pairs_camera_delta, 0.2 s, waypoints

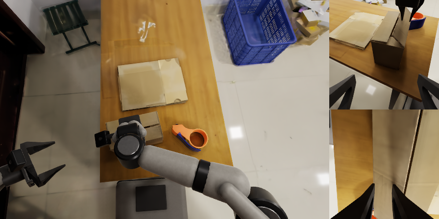R -103 97 680, -4 31 95, -24 -93 29, 21. L -335 141 608, 75 -32 58, 53 81 -24, 79. Base. Camera 848, 4 -31 -95

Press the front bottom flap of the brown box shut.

R: position x=-3 y=-2 z=+15 rotation rx=-0.6 ry=+0.1 rz=-0.1 grip=+1 | L: position x=+0 y=+0 z=+0 rotation rx=+0.0 ry=+0.0 rz=-0.1 grip=+2 | base forward=+0 left=+0 turn_left=+0.0
